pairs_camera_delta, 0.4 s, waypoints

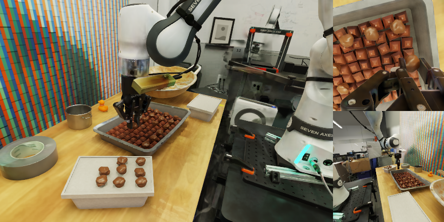R -110 41 627, -9 90 42, -67 26 -69, 21. Camera 414, 9 -90 -43

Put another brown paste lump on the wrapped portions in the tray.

position x=+40 y=-25 z=+65 rotation rx=+0.6 ry=-1.4 rz=-0.4 grip=-1
